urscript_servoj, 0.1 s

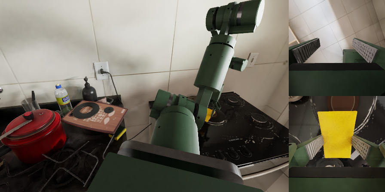R joints 103 57 -39 95 12 51 -10, -137 -809 45, 0 0 -100, -88 48 0, 71. L joints -110 -92 106 -137 1 141 -15, 444 436 3, 28 0 -96, 1 -100 1, 85. Torso joints 172. Base. Head -76 31. Camera 66 -52 595, 21 -82 -53, -97 -25 1
servoj([1.7950, 0.9872, -0.6746, 1.6595, 0.2054, 0.8949, -0.1820]) # right
rq_move(42) # right
servoj([-1.9182, -1.6047, 1.8431, -2.3922, 0.0203, 2.4606, -0.2704]) # left
rq_move(0) # left
set_torso([0.172])
set_base([0.000, 0.000, 0.0000])
set_head([-1.3212, 0.5480])

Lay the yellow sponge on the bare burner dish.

servoj([1.8842, 0.9328, -0.6963, 1.4788, 0.1469, 0.9800, -0.3535]) # right
rq_move(51) # right
set_base([0.000, 0.000, -0.0001])
set_head([-1.3190, 0.5481])
